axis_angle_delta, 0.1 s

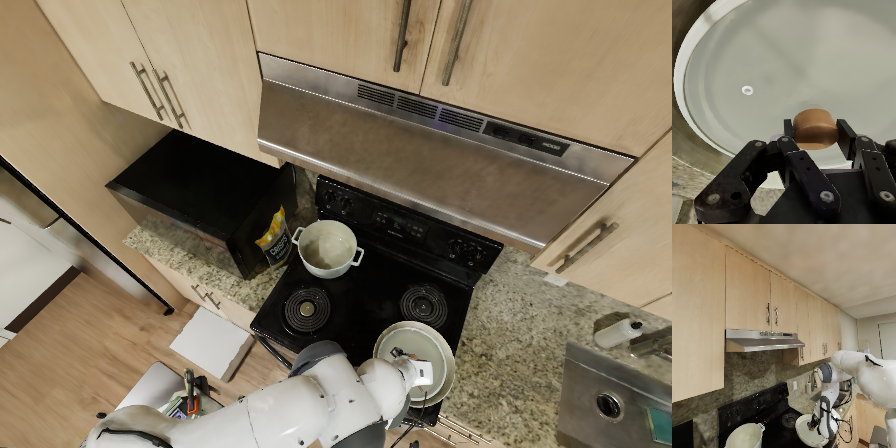R 547 -341 47, 47 -16 -87, 33 95 0, 45. Camera 189 -227 1279, 50 27 -82, 47 -88 0

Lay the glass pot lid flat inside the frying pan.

position: -0.1 -0.3 -0.8; rotation: 0.01 -0.71 0.71 0.3; gripper: 0.4
